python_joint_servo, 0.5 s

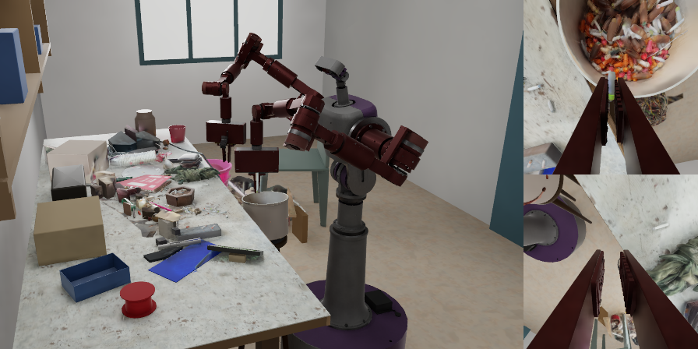R joints 49 59 -29 -98 121 80 0, 407 -281 120, 1 0 -100, 82 -57 1, 13. L joints -43 91 14 -94 -122 75 23, 373 7 86, 0 0 -100, -94 34 0, 5. Camera 962 1676 790, -32 -88 -34, -94 34 0
right.servo_j([0.863, 1.038, -0.505, -1.702, 2.111, 1.392, 0.006])
right.gripper.move(0.013)
left.servo_j([-0.750, 1.591, 0.248, -1.641, -2.124, 1.317, 0.401])
left.gripper.move(0.005)

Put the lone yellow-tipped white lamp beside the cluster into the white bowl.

left.servo_j([-0.630, 1.678, 0.318, -1.815, -1.943, 1.143, 0.398])
left.gripper.move(0.001)
